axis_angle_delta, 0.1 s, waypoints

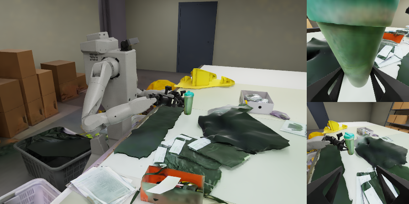R 525 -130 313, 41 86 -30, 90 -43 2, 88. L 571 156 181, 73 -67 -17, -68 -74 -1, 61. Camera 928 -1651 881, -32 88 -34, 94 34 0

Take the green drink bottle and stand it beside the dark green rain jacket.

right position: -0.3 0.3 -0.4; rotation: 0.37 0.75 0.54 0.5; gripper: 9.0
left position: -0.3 9.5 -1.0; rotation: -0.03 0.01 1.00 7.8; gripper: 2.2
